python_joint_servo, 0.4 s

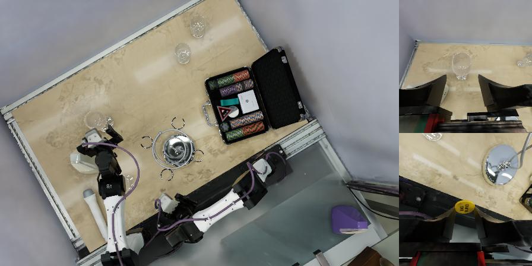R joints 95 113 93 -66 38 67, 44 78 108, 59 11 -80, 39 -90 17, 50. L joints -19 82 58 3 -17 -10, 433 198 218, 94 -2 -35, 0 -100 5, 87. Camera 174 -78 1572, 5 -4 -100, -52 -86 1
right.servo_j([1.661, 1.973, 1.626, -1.153, 0.660, 1.167])
right.gripper.move(0.050)
left.servo_j([-0.331, 1.437, 1.007, 0.047, -0.302, -0.179])
left.gripper.move(0.087)

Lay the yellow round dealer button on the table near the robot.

right.servo_j([1.412, 2.282, 1.927, -1.161, 0.633, 1.368])
right.gripper.move(0.044)
left.gripper.move(0.088)
